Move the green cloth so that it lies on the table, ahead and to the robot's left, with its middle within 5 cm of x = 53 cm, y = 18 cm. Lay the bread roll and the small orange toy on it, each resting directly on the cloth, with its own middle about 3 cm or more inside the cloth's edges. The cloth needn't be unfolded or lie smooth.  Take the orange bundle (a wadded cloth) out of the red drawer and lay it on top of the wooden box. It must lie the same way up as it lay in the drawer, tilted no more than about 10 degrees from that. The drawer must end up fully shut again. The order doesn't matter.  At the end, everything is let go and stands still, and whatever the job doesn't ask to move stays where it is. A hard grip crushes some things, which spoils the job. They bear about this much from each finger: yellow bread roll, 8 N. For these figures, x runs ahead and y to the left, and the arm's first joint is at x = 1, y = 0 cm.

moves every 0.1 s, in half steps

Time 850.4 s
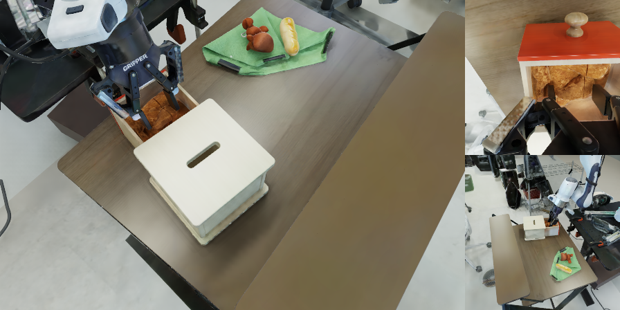C562 R475617330522594474575500566047e426467391

R503502496496500497460
R500504498498500498460
R500504502500498500467
R498504502500498500469
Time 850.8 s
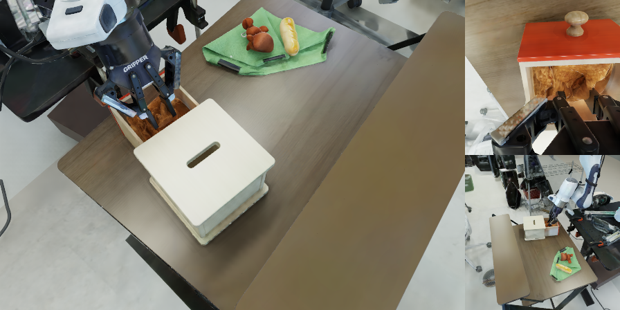C562 R475617329523593473576500565031e427467391

R498502502500498500469
R498502502500498500469
hold
hold
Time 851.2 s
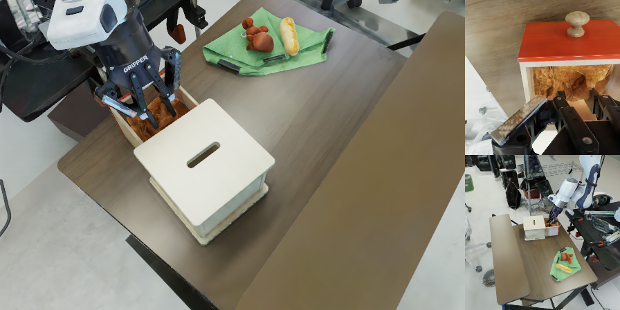C562 R475617329524593473575500566031e427468391

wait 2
R498488502
R498476502
R498462502
R498448502
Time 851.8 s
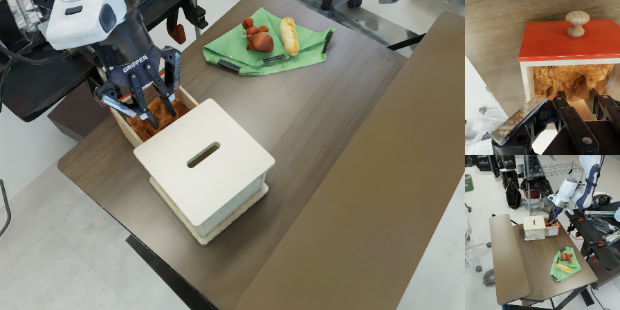C562 R475617329524593473575500566031e427467391

R497450504
R495456505
R493464507
R492470509
